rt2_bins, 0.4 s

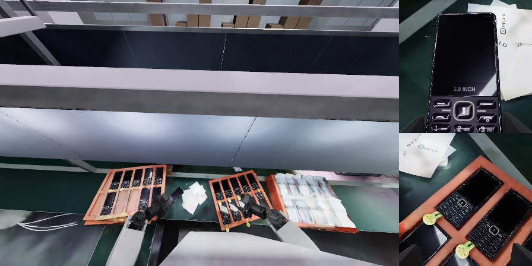R 275 -194 179, 45 64 -63, 84 -55 4, 67. L 265 249 177, 50 -48 -72, -70 -71 -2, 55. Base. Camera 162 60 1005, 62 0 -78, 2 -100 1

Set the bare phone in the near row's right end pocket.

0 132 152 136 133 130 152 50 137 100 129 130 125 93 112 128 128 128
